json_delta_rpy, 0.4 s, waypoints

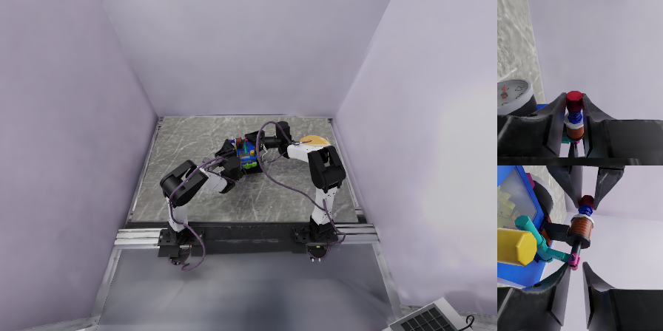R 431 2 188, 7 98 -16, 1 16 99, 18. L 399 105 187, 89 46 1, 1 -3 100, 22. Camera -196 22 937, 53 -3 -85, -2 -100 2

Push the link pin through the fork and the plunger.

{"right": {"position": {"x": 13.0, "y": -0.4, "z": -1.3}, "rotation": {"roll": 0.3, "pitch": -1.6, "yaw": 0.0}, "grip": 0.20}, "left": {"position": {"x": 0.0, "y": -25.3, "z": 0.9}, "rotation": {"roll": 0.3, "pitch": -0.4, "yaw": -6.4}, "grip": 0.00}}
